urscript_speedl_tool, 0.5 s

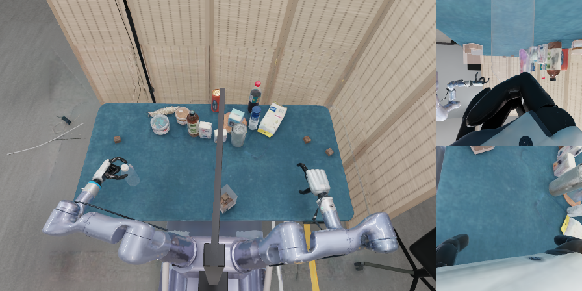R 378 1074 447, -52 79 33, -8 -43 90, 102, tips -16 72 136, -21 161 137, -27 79 86, -39 82 70, -56 79 65. L -408 1129 513, 95 22 22, -23 1 97, 59, tips 11 90 122, 28 139 140, 30 80 88, 41 82 68, 57 79 64. Camera 1289, 2 87 50, 100 -2 0

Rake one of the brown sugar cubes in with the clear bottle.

speedl(in_tool([0.000, 0.000, 0.000, 0.00, 0.00, 0.00]), a=5) # right
rq_move(0) # right
set_thumb([0.000, 0.000, 0.000]) # right
set_index([0.000, 0.000, 0.000]) # right
set_middle([0.000, 0.000, 0.000]) # right
set_ring([0.000, 0.000, 0.000]) # right
set_little([0.000, 0.000, 0.000]) # right
speedl(in_tool([-0.004, 0.001, -0.005, -0.01, 0.69, 0.01]), a=5) # left
rq_move(90) # left
set_thumb([0.000, 0.000, 0.000]) # left
set_index([0.000, 0.000, 0.000]) # left
set_middle([0.000, 0.000, 0.000]) # left
set_ring([0.000, 0.000, 0.000]) # left
set_little([0.000, 0.000, 0.000]) # left
